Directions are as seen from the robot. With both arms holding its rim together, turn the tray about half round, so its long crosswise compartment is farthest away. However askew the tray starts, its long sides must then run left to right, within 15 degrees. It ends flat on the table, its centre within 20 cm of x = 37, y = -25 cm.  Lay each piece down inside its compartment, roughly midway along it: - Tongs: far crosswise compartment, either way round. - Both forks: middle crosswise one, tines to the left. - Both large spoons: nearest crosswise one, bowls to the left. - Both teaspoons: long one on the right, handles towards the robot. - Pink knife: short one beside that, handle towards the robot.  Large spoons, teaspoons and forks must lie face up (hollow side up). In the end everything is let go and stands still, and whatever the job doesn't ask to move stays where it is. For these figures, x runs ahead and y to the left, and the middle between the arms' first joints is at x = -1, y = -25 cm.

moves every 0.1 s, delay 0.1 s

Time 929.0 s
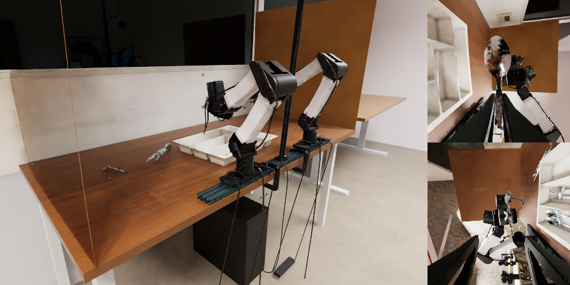C518 R543544560417504445505600499061 L520551534543512590511401508010

R503506483496494499500 L509486528510501491490
R501507483495495498500 L509486530510500491490
R499505483497495500500 L509485532511500491490
R491507478495496498500 L504488523507499493490
R483511475492497495500 L499488514504498496490
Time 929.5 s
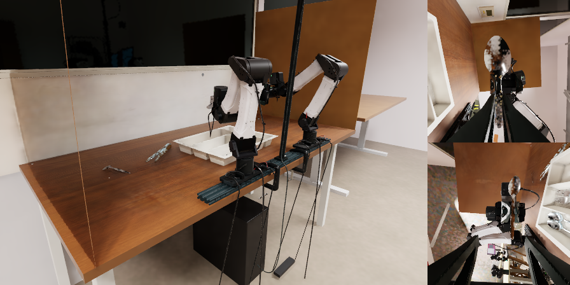C518 R542542555420501440495600508061 L526550545548495588501400493010

R486512482491499493500 L496480508505498500490
R484510487492502492500 L498478506507498502490
R484508488494503494500 L498478505507499503490
R483507488496503496500 L498478505507499503490
R484505491497503497500 L499480504507499503490
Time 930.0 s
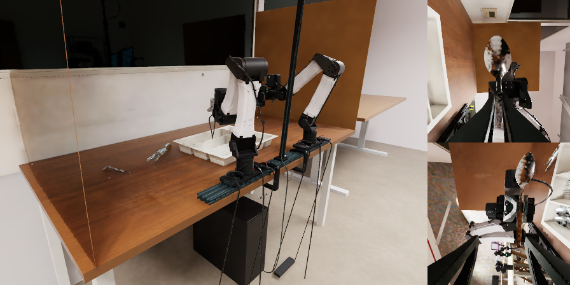C518 R536544547423500436498600503061 L525550547546494589497400495010

R486504493497503497500 L500485502505500502490
R490503496498503498500 L500490500504500502490
R491501497499503499500 L500493500
R491500496 L500496500
R491500495
